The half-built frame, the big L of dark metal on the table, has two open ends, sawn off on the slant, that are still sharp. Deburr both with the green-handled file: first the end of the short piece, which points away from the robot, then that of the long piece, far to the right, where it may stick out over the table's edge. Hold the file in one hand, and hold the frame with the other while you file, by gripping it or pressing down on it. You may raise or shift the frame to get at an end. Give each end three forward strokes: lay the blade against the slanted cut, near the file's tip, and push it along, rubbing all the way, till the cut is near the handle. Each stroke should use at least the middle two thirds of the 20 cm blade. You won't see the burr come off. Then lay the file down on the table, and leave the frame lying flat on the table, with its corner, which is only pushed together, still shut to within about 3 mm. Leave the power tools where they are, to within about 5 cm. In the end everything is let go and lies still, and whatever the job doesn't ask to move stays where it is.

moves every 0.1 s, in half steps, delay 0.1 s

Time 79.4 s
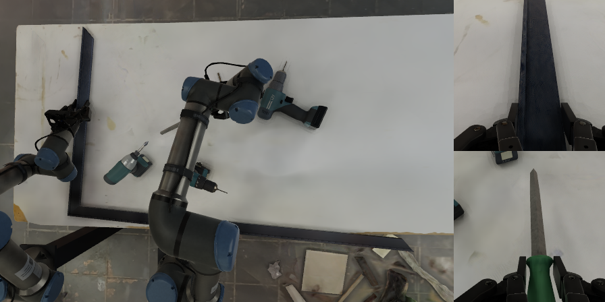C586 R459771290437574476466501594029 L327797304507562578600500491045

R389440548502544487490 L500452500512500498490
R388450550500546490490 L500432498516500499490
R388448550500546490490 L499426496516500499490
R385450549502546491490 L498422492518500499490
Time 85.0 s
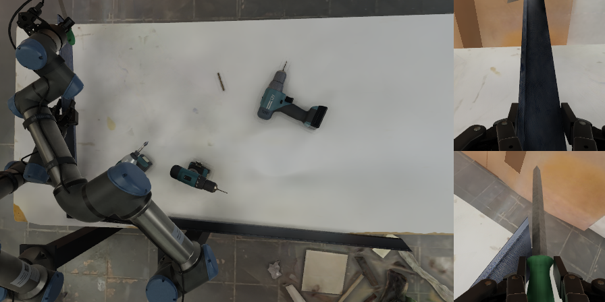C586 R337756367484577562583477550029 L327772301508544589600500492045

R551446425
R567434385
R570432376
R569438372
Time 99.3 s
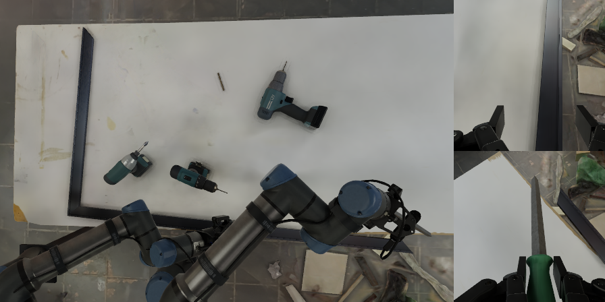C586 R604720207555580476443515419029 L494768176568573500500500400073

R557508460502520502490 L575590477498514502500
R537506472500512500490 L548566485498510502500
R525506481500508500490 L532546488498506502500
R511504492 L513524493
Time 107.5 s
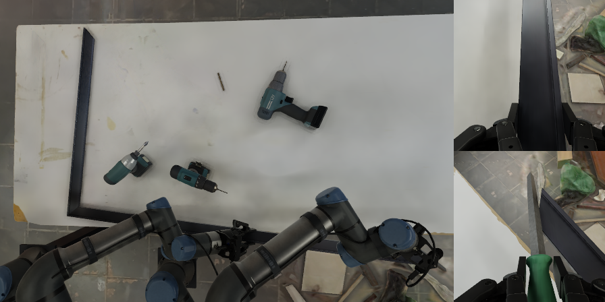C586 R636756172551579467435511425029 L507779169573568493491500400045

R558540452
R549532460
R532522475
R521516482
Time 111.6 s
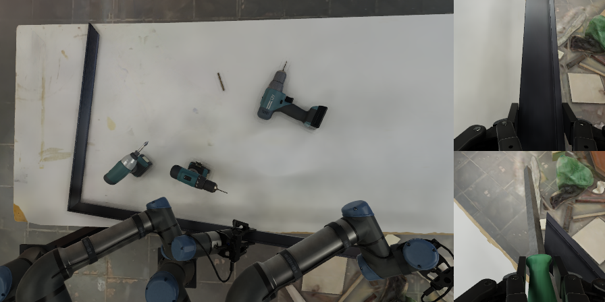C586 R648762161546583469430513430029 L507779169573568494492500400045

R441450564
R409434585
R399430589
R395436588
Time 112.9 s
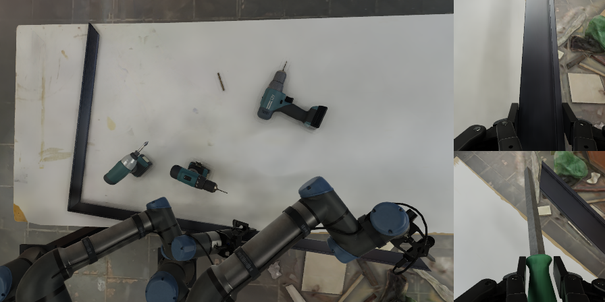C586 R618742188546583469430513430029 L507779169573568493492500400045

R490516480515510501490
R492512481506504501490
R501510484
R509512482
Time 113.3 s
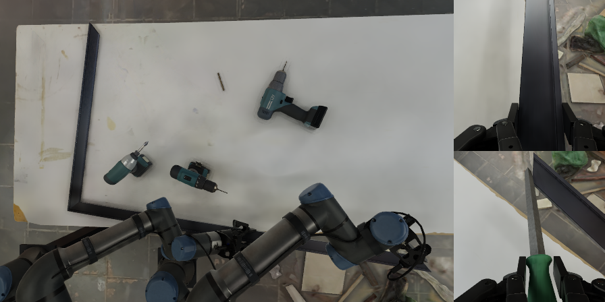C586 R617744185544586473427517434029 L507779169573568493491499400045

R529520472
R542530465
R559540450
R567546444
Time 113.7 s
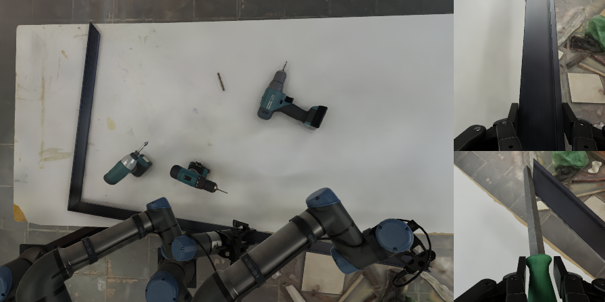C586 R622747180544586473427517434029 L507779169573568493491500400045

R573550437
R573550437
R571548437
R568548440
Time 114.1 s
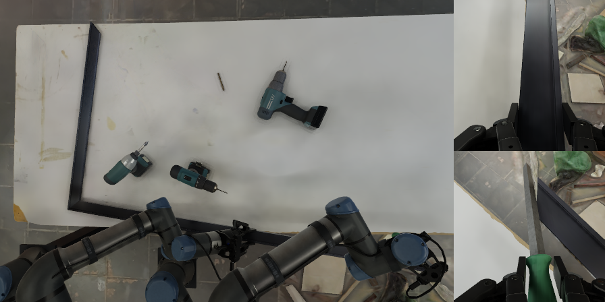C586 R635755169544586473427517434029 L507779169573568493491500400045

R556540450
R545534461
R530524474
R519518482
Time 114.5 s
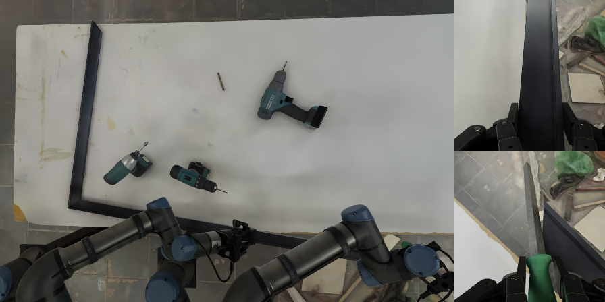C586 R645761161544586473427517434029 L507779169573568493492500400046

R510502500
R507492513
R475468541
R443450564
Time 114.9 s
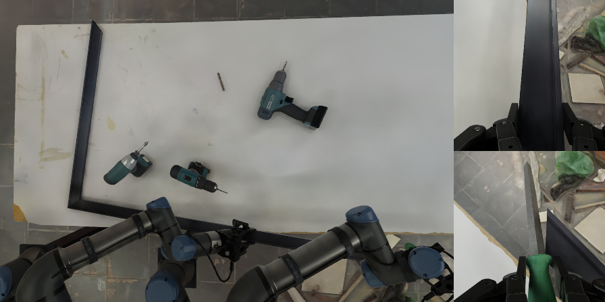C586 R647761161544586473427516434029 L507779170573568494492500400046

R411434585
R401430589
R399438587
R404440580
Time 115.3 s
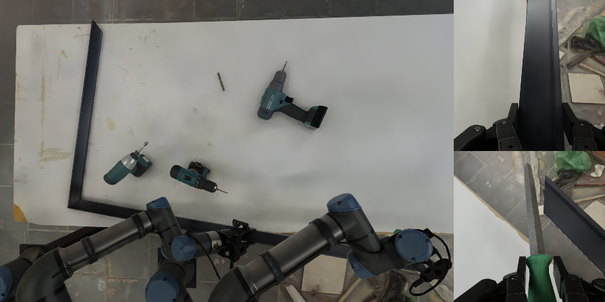C586 R631750176543586473427516434029 L507779169573568494492500400046

R428456559
R447466543
R475486519
R488494511
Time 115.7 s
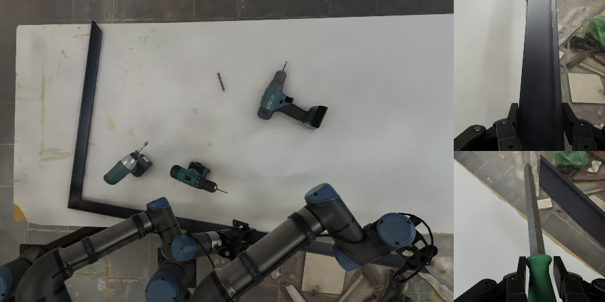C586 R619742186544586473427516434029 L507779169573568494492500400046

hold
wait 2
R499508506498500498490 L500506500
R498516513495498497490 L500514500
R496540529487492494490 L502532500501500504490
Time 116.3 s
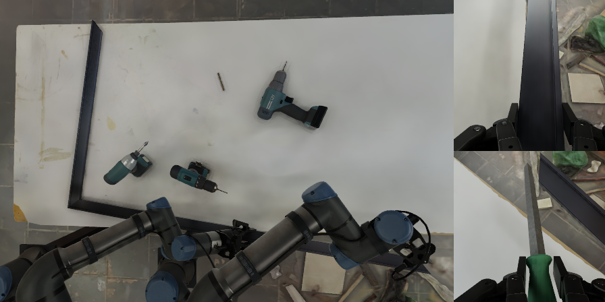C586 R618742187544585473427516433029 L507780169573568494492500400046

R494562540482486491490 L504546499501500506490
R489590559473480489490 L504558501502500510490
R487604568471476485490 L504562501502500510490
R486622572469476486490 L502560502500500510490
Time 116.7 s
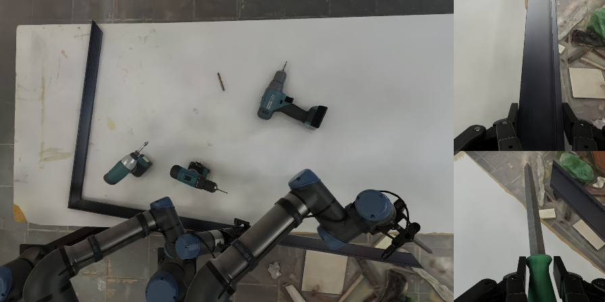C586 R617753195552579467434512426029 L507787169570571494491500400046

R488628565471476485490 L502558500500500508490
R492636551475482489490 L500542500
R493638538480484492490 L500532500
R496620519487490494490 L500514500500500502528
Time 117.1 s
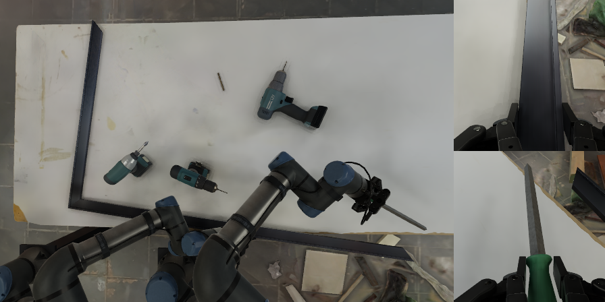C586 R615776206563568462446504416029 L508796169567574494491500400046

R496604511489492496490 L500508500500500502528
R498572502493498497490 L500502500500500502528
R498554502 L498504500500500500521
R500530500 L498504502500500500509
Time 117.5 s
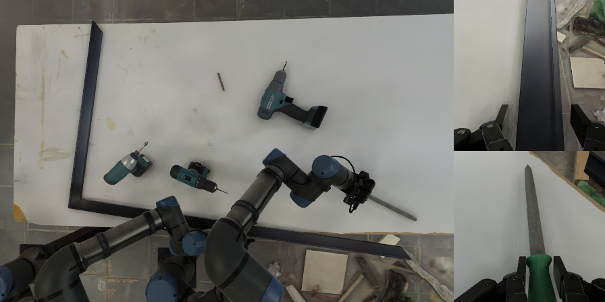C586 R614792208567563461449500414029 L508797169567574494491500400069

R500522502 L498504500
R500512500500498500525 L498504502
R500508500500498500525
R500506500500498500525
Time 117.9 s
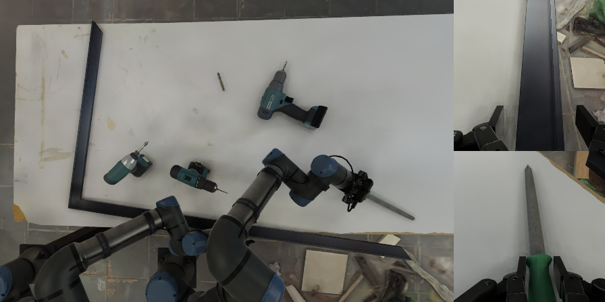C586 R614796208567563461450500414033 L508797169567574494491500400073

R500504500500500500516
R500506500
R500504498
hold
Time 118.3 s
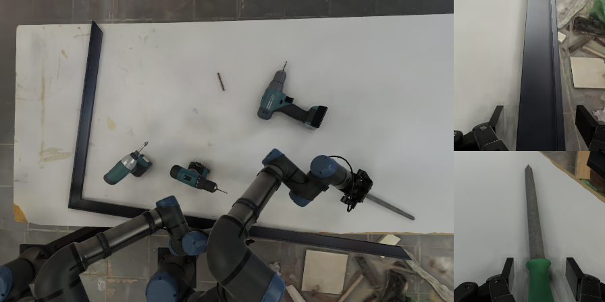C586 R614796208567563461450500413054 L508798169567574494491500400073

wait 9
R498490502 L500490500
R498482502 L500478500
R493454505500500500534 L494448499500500500514
R487434509500500500534 L490422500500500500514
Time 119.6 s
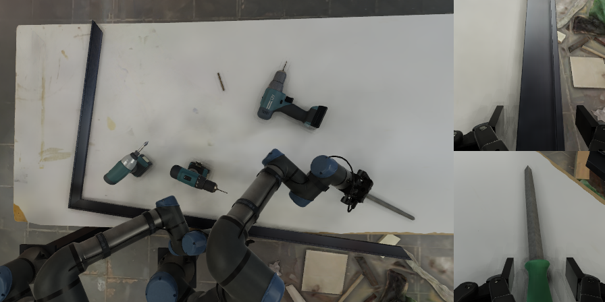C586 R614795208567563461450500413054 L507796169566574494491500400074

R475408517500500500532 L463402499500500500513
R467398521500500500519 L441396501
R466400523500500500505 L431404501
R469414518 L441416501
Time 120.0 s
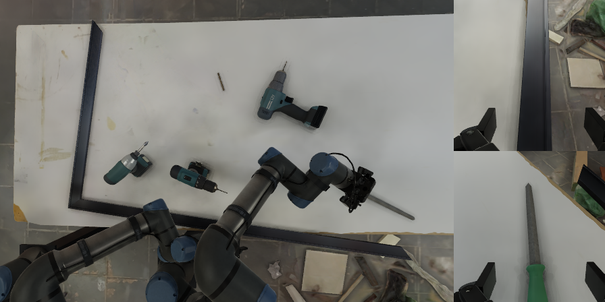C586 R610779211567564461450499413087 L500780169566575494491499400087

R478442514 L459444500
R486458511 L471460499
R493480505 L488480500
R497488505 L496488499
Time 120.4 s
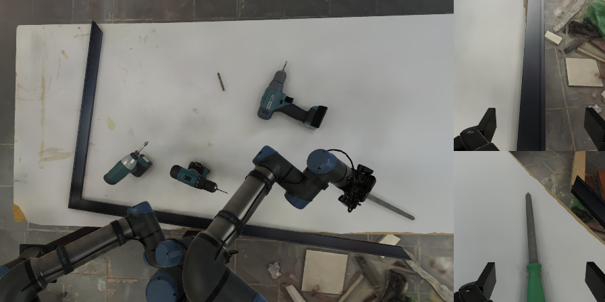C586 R606770213566564461450499413087 L493771169566575494491500400087

R500494502 L500494500
R500496502 L500494500
R500496502 L500494500
R500496502 L500494500
R500496502 L500496500
R500496502
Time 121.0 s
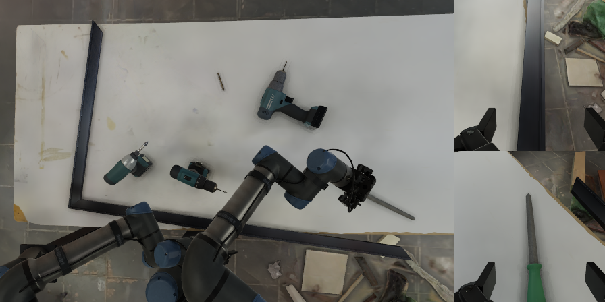C586 R606769213567564461450499413087 L493770169566574494491500400087

hold
hold
hold
hold
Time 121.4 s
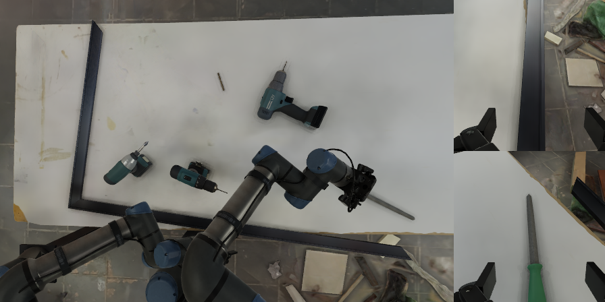C586 R606769213567563461450500413087 L493770169567574494491500400087

hold
hold
hold
hold
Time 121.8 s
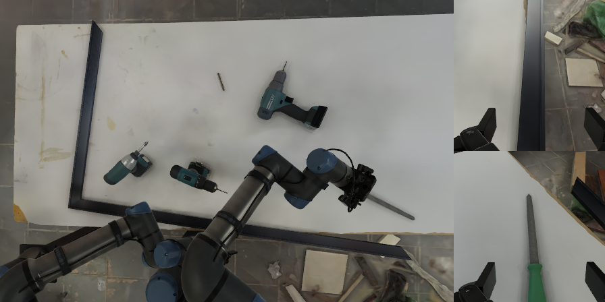C586 R606769213567563461450500413087 L493770169567574494491500400087

hold
hold
hold
hold
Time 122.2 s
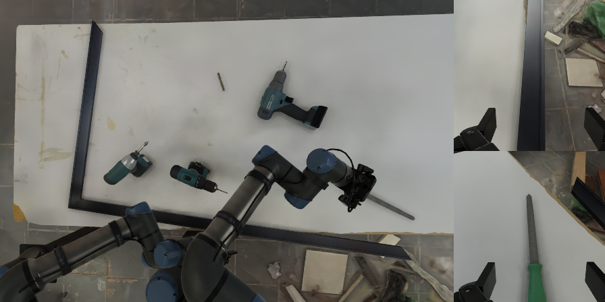C586 R606769213567563461450500413087 L493770169567574494491500400087

hold
hold
hold
hold
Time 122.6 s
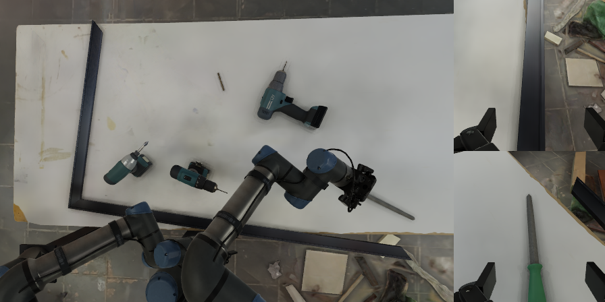C586 R606769213567563461450500413087 L493770169567574494491500400087

done
